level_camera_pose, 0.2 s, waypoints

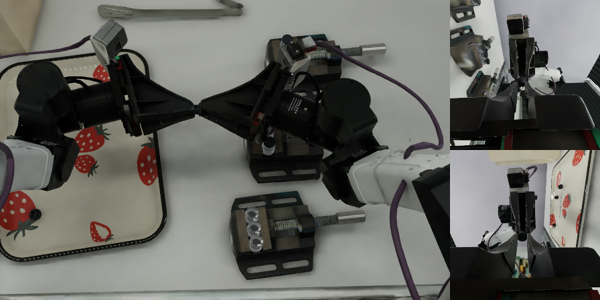R -11 682 337, -91 2 41, 1 100 -2, 17. L -46 682 335, 96 0 28, 0 -100 2, 10. Camera 857, 1 93 37, 100 -2 0
R497671334409502541501600498017 L488671334596500528500400502010

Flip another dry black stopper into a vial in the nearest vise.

R497671334409502541501600498000 L489671334596500528500400502025
